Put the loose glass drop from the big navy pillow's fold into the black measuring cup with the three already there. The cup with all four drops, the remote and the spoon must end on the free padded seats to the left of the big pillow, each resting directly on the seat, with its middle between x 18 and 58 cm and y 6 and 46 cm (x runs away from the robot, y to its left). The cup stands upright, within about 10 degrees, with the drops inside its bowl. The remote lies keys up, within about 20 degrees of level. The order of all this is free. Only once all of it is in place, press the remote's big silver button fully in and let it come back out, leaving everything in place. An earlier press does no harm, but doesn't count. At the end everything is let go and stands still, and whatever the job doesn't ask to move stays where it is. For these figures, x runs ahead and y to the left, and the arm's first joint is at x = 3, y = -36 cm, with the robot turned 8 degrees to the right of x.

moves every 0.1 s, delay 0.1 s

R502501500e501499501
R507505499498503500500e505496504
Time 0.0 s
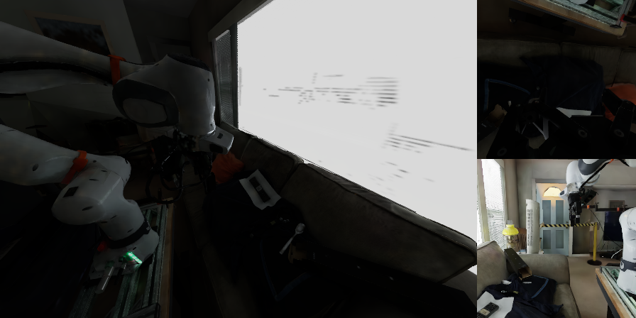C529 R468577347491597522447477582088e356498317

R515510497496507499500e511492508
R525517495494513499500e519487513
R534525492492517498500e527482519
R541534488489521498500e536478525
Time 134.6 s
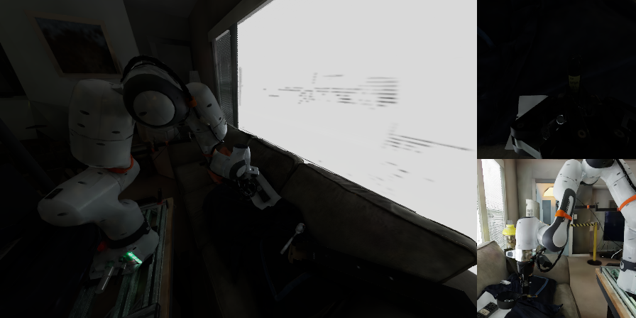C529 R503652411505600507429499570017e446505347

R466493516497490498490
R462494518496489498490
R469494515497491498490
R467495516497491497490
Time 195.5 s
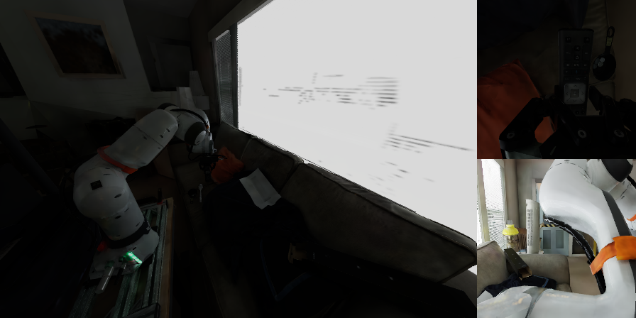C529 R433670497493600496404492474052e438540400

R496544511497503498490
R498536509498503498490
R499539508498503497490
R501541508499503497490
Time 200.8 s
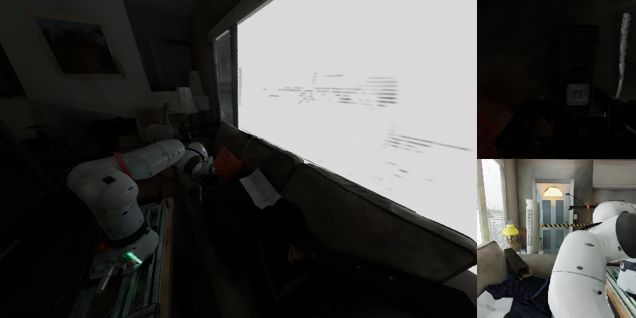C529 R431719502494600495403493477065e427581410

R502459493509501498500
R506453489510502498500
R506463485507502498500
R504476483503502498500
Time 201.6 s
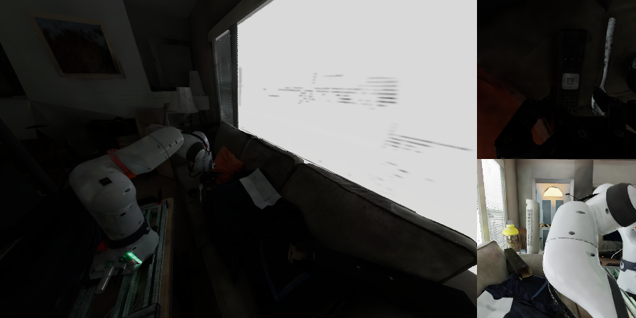C529 R431705501495600504403496477065e433565409

R502500497
R502499498
R502498500
R501498501
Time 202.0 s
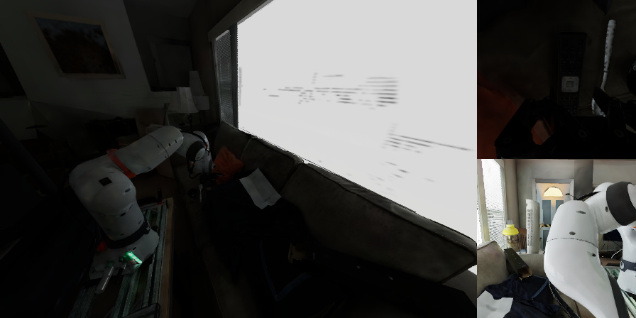C529 R432705500497600505403498478065e433564409

hold
hold
hold
hold
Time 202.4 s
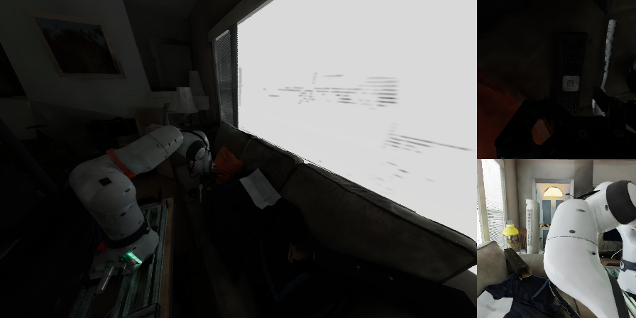C529 R432705500497600505402498478065e433563408

R500501501500500500460
R500501501500500500460
R500501501500500500460
R500501501500500500460
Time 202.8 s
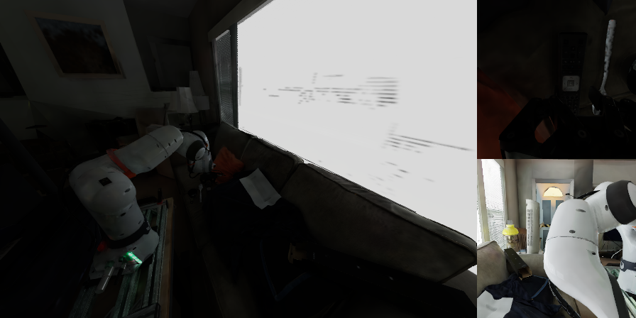C529 R432705500497600505403498478047e433563408

R500501501500500500460
R500501501500500500467
R500501501500500500476
R500501501500500500486
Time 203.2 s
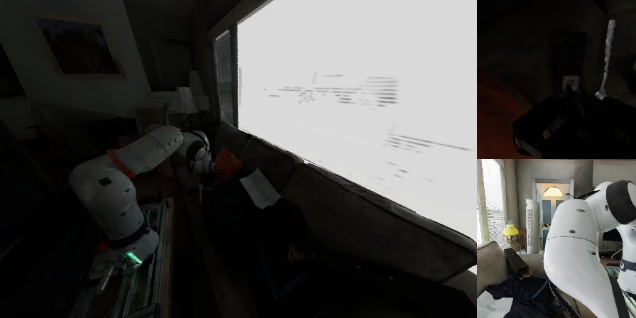C529 R432705500497600505403498478005e433563408

R500501501500500500495
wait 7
R499509501500500498500
R498518502500500496500
R498523503500500495500
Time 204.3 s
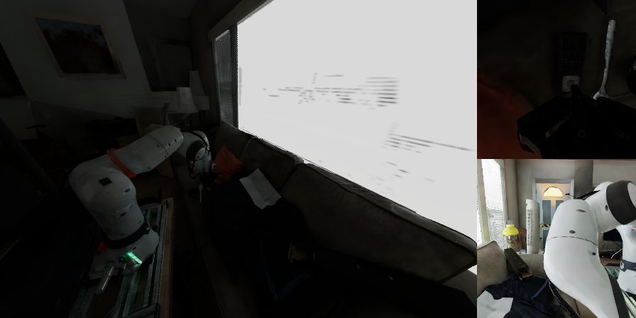C529 R432706500498600505403499478000e432564409

R498525504500500495500
R499522506501500496500
R501519507
R503516507
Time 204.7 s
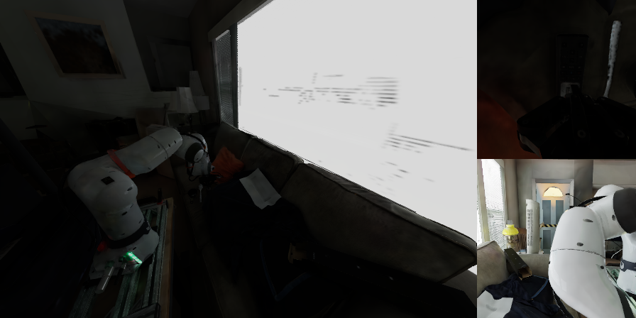C529 R430712499501600503403502477000e430568410

R504514507
R504512507
R503512506
R502515505
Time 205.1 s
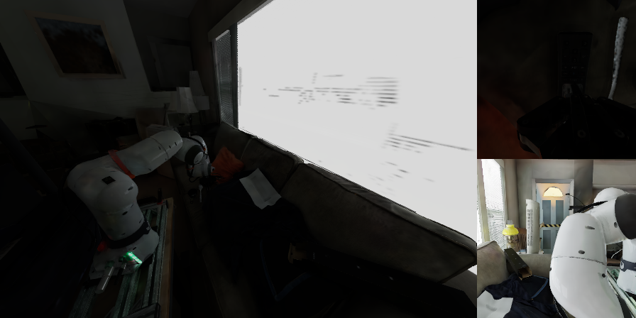C529 R431714500502600504403502478000e429571411

R501517503
R501517502
R501517501
R501517501
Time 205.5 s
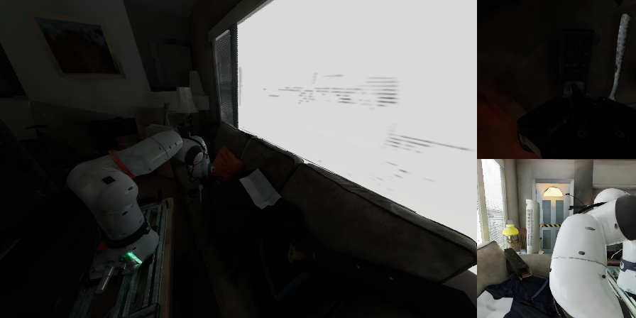C529 R431714501502600505402503478000e429571411

R500517500
R500517500
R500517500
R500517500
R500517499
R500517499
R500517499
R500517499
R500517499
R500517499
R500504499
R500490499
R499476498
R497463496
R491446492500500500540
R485435487499500501540
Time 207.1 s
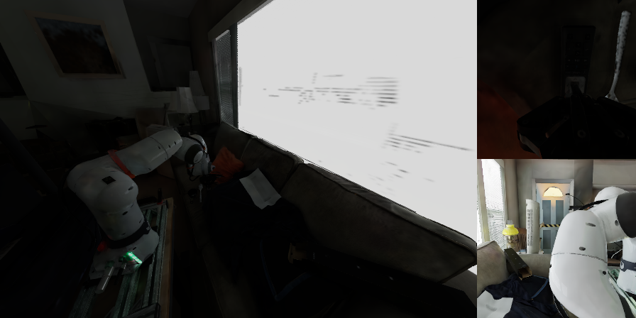C529 R431709503503600506403504478003e429566410

R479425480499500501540
R476419474498500501540
R475417469498500500540
R482438469497500500540
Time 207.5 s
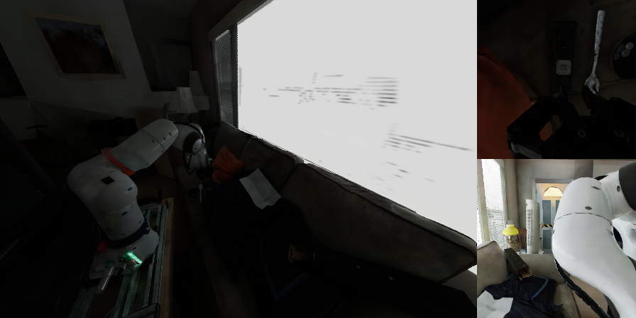C529 R425689504502600508402503478039e429551409

R482439467496500500540
R483446467496500500540
R482446469497500501531
R487459473497501501523
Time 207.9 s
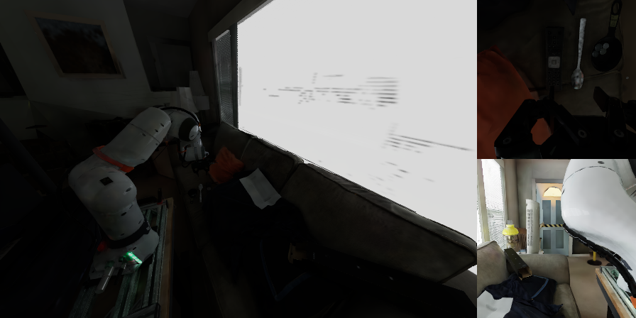C529 R420674500502600508403504477075e428536405

R492472476497501501514
R496485480496501501505
R497492483497501501500
R497495485497501501500
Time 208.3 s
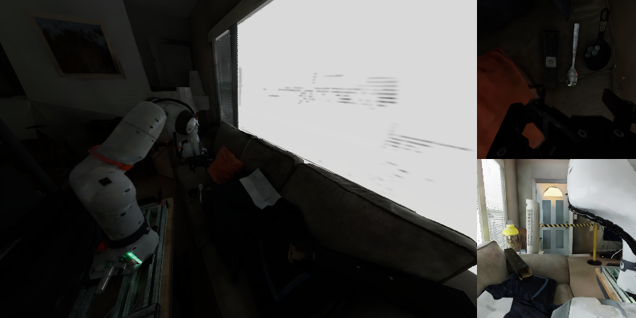C529 R419668497503600507403505477088e427530402

R497494487497501501500
R498493490
R499493493
R500495497
